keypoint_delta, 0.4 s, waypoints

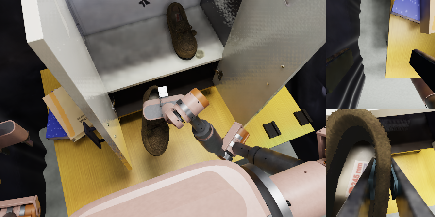R -2 764 369, -10 82 57, 98 -1 20, 14. L -535 858 222, 0 100 -3, 94 1 35, 78. Camera 1108, 0 91 40, 100 0 0

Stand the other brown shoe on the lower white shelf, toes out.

R463434528496507484466507484
